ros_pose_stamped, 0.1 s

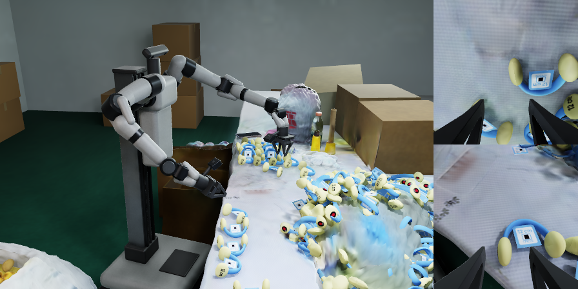R 412 -271 111, 58 59 -57, 74 -67 6, 43. L 560 180 131, 3 -7 -100, -86 51 -6, 43. Camera 881 -1586 820, -33 88 -34, 94 35 0
right_pose: {position: {x: 0.4120, y: -0.2710, z: 0.1106}, orientation: {x: -0.803, y: -0.372, z: -0.436, w: 0.165}}
right_gripper: {position: 0.0426}
left_pose: {position: {x: 0.5597, y: 0.1803, z: 0.1309}, orientation: {x: 0.492, y: -0.870, z: 0.038, w: 0.003}}
left_gripper: {position: 0.0435}

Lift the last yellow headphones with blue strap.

right_pose: {position: {x: 0.4121, y: -0.2710, z: 0.1105}, orientation: {x: -0.803, y: -0.372, z: -0.436, w: 0.165}}
right_gripper: {position: 0.0439}
left_pose: {position: {x: 0.5555, y: 0.1924, z: 0.0952}, orientation: {x: 0.563, y: -0.825, z: 0.028, w: 0.044}}
left_gripper: {position: 0.0440}
